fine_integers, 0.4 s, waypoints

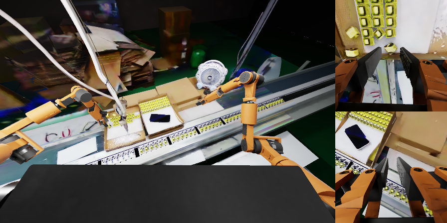R 584 -220 339, 32 38 -87, 76 -65 0, 18. L 510 454 191, 2 -4 -100, -96 -28 0, 39. Base. Camera 55 -2 921, 61 0 -79, 0 -100 1
58444,-21976,33904,-25769,-11872,-6903,1762,50974,45383,19102,24939,-18665,618,3875,0,0,0

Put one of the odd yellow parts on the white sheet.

58454,-21996,33921,-25785,-11854,-6919,1864,51258,45507,18679,24960,-18657,684,4966,-1,0,1
